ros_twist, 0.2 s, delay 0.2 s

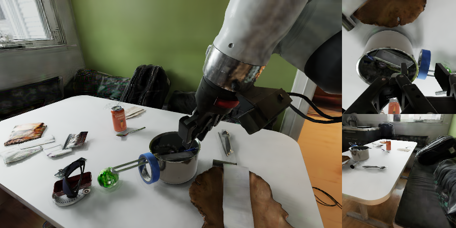R 484 322 217, 37 2 -93, -5 100 1, 45. Camera 254 573 445, 71 -56 -43, -63 -77 -2

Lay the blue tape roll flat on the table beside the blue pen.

twist: {linear: {x: 0.030, y: 0.029, z: -0.048}, angular: {x: 0.11, y: -0.29, z: -0.16}}
gripper: {position: 0.045}
